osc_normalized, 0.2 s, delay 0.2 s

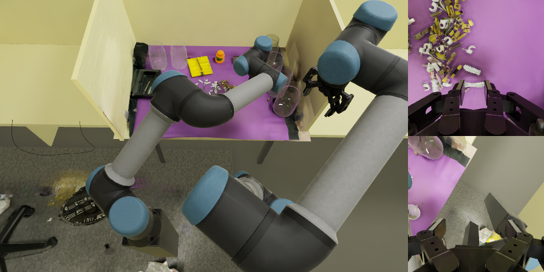R 301 -334 425, -3 1 -100, -85 -52 2, 85. L 689 -233 41, -1 1 -100, 81 -59 -1, 28. Camera -152 11 1017, 49 0 -87, 1 -100 1

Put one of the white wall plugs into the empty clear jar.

[0.000, 0.000, 0.000, 0.000, 0.000, 0.000, -1.00, -0.003, -0.001, 0.001, 0.000, 0.000, 0.000, 1.00]
